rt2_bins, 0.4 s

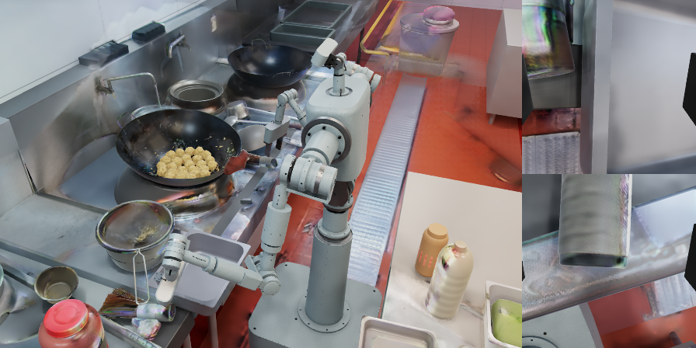R 402 -422 160, 17 -6 -98, -31 -95 1, 80. L 384 586 197, 34 -39 -86, 4 -90 43, 74. Camera -288 1453 1381, 31 -77 -56, -93 -37 0

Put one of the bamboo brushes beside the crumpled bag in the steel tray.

0 128 128 128 128 128 128 22 128 163 90 109 109 159 42
